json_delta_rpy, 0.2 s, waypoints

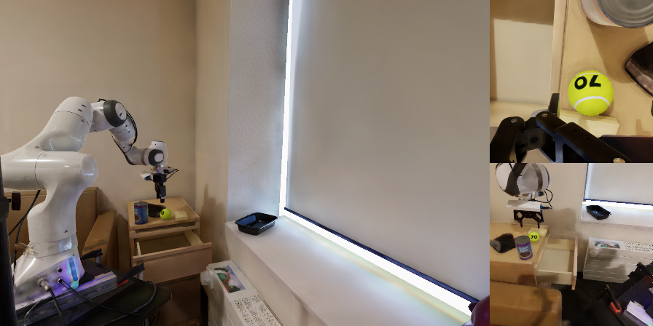R 672 263 114, 3 3 -100, 51 86 5, 86. Camera -374 -823 518, 88 45 -12, 46 -89 2

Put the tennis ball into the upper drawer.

{"arm": {"position": {"x": 18.9, "y": -11.4, "z": -11.2}, "rotation": {"roll": -3.1, "pitch": 0.0, "yaw": -0.6}}}
